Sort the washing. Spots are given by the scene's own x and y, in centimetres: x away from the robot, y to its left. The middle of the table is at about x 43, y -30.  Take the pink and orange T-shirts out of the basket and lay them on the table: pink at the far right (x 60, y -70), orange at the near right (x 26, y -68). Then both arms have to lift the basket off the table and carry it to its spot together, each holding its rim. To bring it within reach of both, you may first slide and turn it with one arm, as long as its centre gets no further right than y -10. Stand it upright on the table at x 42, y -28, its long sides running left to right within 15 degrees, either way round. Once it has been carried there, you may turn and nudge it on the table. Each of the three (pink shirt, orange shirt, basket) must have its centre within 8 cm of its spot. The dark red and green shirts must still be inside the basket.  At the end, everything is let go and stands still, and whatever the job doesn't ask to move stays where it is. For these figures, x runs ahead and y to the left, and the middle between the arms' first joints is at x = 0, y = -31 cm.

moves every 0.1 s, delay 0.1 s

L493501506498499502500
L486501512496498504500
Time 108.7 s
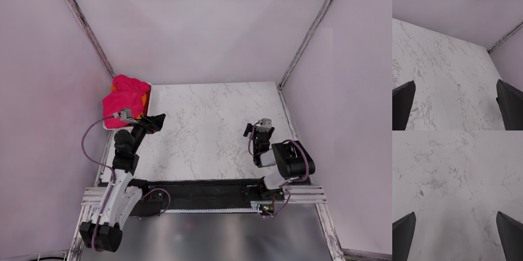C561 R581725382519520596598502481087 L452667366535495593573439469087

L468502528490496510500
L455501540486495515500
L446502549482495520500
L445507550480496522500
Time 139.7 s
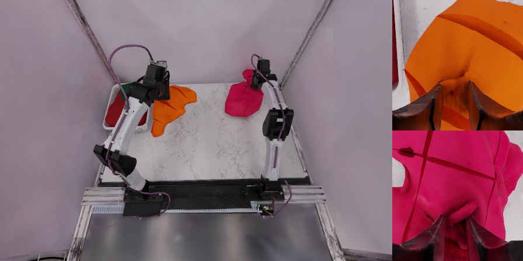C561 R591710449518569570597501474021 L463666393507567574600500490025

R534538513497504499490 L553504491505518498490
R526541510497502499490 L552504491506517498490
R520536509498500500490 L552506490506516498490
R519533510 L552505490507515497490
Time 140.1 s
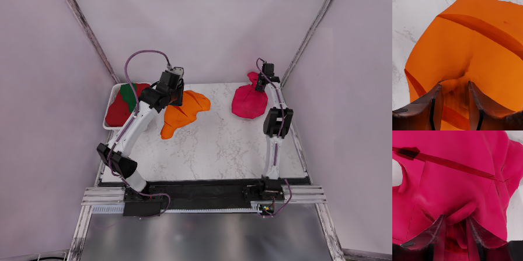C561 R597724451519573565596500473021 L481671387522566572596499472025

R520527511501502500490 L552503490507515496490
R521518510502503499490 L552504491508515496490
R520508509503504499490 L552503491508514496490
R518501508504504499490 L553505492507514496490
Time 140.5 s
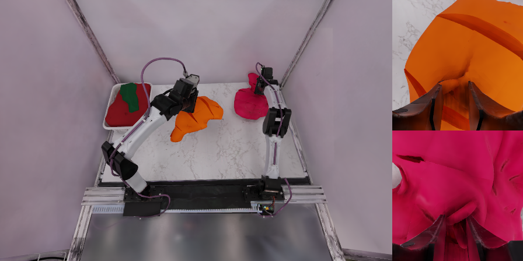C561 R599730452518575564597499474021 L497674381534563570591498458025

R516498507504504499540 L555506492507514496490
R515498507504504499540 L556511493506515497490
R514498507504504499540 L557518494505515498490
R509499506503503499530 L558522493504515499490
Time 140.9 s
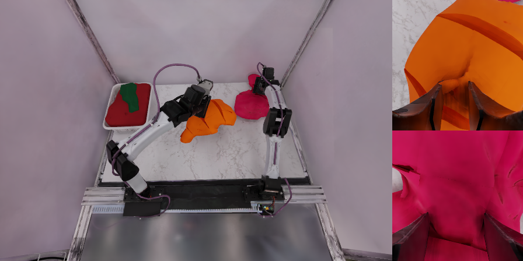C561 R602729452519573565596499472060 L510675377544559568585497447025

R504502504502502499526 L558521493504515499490
R503503502500501499518 L558518492505515498490
R503495498500501499500 L558516491505515497490
R501486495501501499500 L559512491506516496490
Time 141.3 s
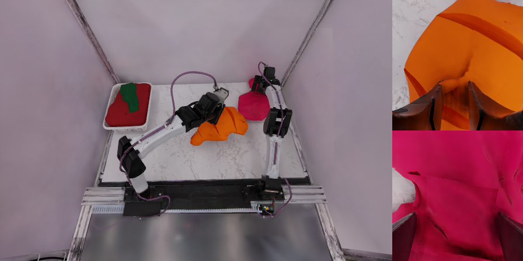C561 R602729454520572567596500471085 L527683371554559560575498434025

R500461488503500498500 L560510492506516496490
R498439482505500498500 L561507492507516495490
R496416470506498497500 L561506493507515494490
R494398463508497497500 L560507492507515494490
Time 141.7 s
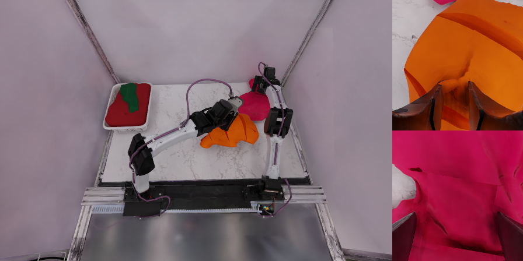C561 R602724451521571567596500471086 L541689367561558554567499426025

R491395452507496498500 L559509492507514494490
R488403444505494498500 L558511493506513493490
R485419434501492499500 L556514493506512493490
R482433427497491500500 L555516493506512493490
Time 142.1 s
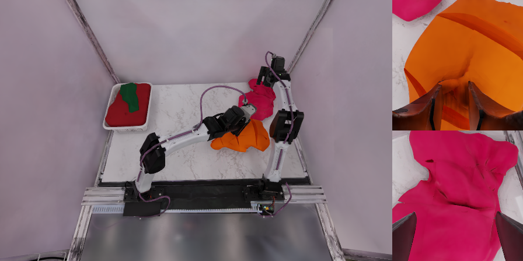C561 R601691437521564574596500473086 L558696363569555547557499418025

R481441423494490501500 L554517495506511492490
R479442421494489501500 L554518495506511492490
R480448423494489501500 L553520495506510492490
R480454426493489501500 L553521495506510491490
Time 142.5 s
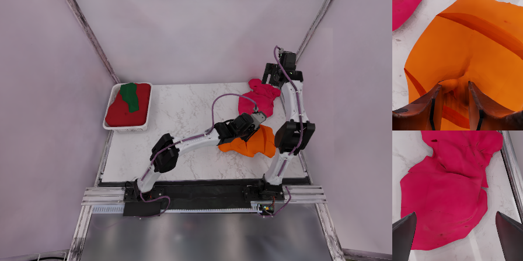C561 R598672418517564575598499478086 L571706360574552542550500413025

R482469440493491501500 L552522494506509491490
R485481453493492501500 L551523494506509491490
R488489469495493501500 L551522494506509491490
R490491478497494501500 L551522494505509491490
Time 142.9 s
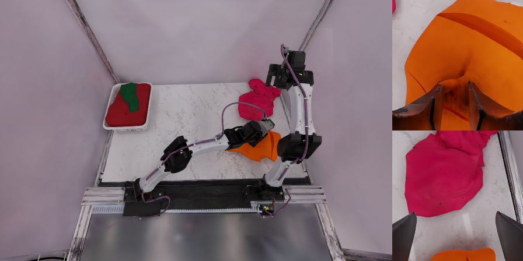C561 R596668408514569571598499482086 L584717357578549538544500410025

R491489483499495501500 L548520495505509491490
R492486486501496501500 L545520494505508491490
R492485487502496501500 L538516495505508492490
R492485488502496501500 L533513495504507493490
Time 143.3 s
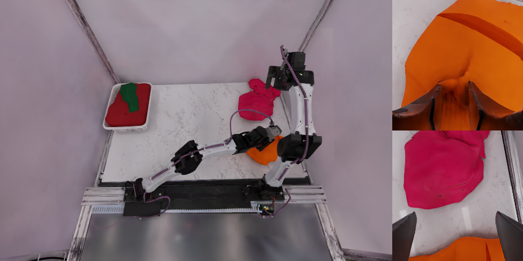C561 R595668406513570570599499483086 L595724356583544535539500408025

R493486489502496500500 L525509496503506494490
R495489492502497500500 L518511496502505497490
R497494496 L511512496502505499490
L507511496502504500490
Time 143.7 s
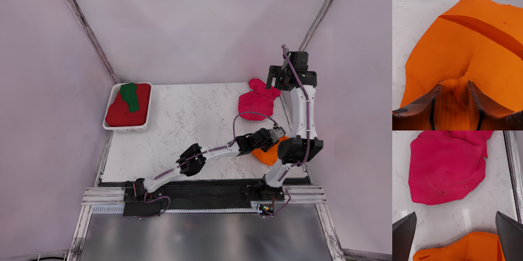C561 R594664404511568573599500486086 L600723356585539534537500407025

R500504502 L504512496501504501540
R500505502 L503512496501504501540
R501504503 L503512497501503501540
R501504503 L503512498501503501527
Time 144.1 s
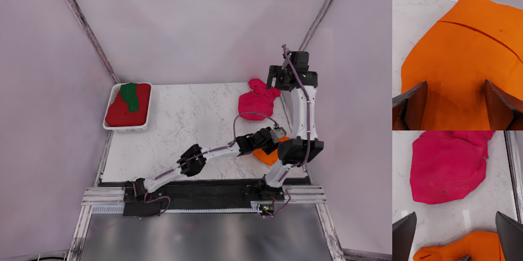C561 R594664403510568573599500486086 L600724355586539533536500407064

R500504502 L503512499501502501522
R500504502 L502510499501502501515
R500504502 L501505500
R501504502
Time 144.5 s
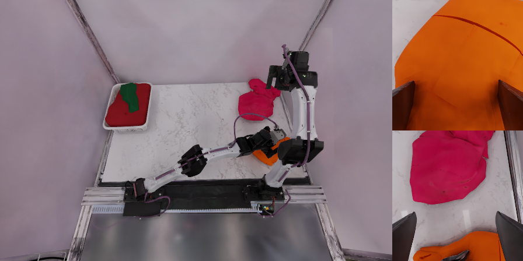C561 R594664403510568573599500486086 L601728355586541531534501406086

R501504502 L501495500
R501504502 L501495501
R500504502 L500495501
R500504502 L500496500
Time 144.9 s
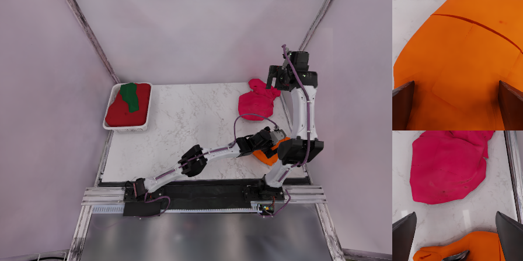C561 R594664404510568572599500486086 L601727355586540531534501406086

R500503502
R501502501
hold
hold
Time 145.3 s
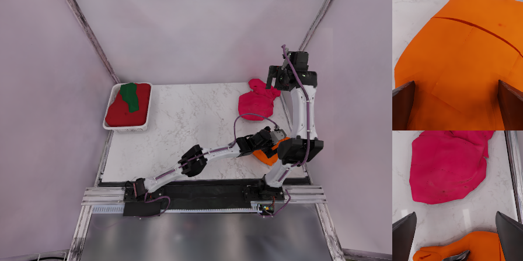C561 R594664404510569572599500486086 L601727355586540531534501406086

hold
L495491501
L491483501499499501500
L477464503498498503500
L467437505498496503500
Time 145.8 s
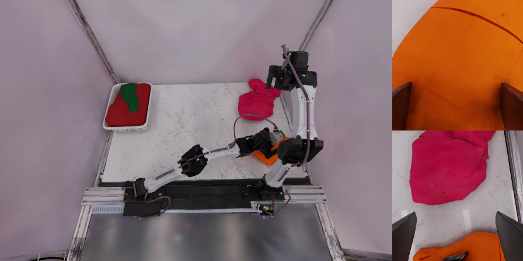C561 R594665404510568572599500486086 L598729353584545530534501406086

L452422507497493503500
L443418512496489502500
L428439519494482503500
L419463523492477505500
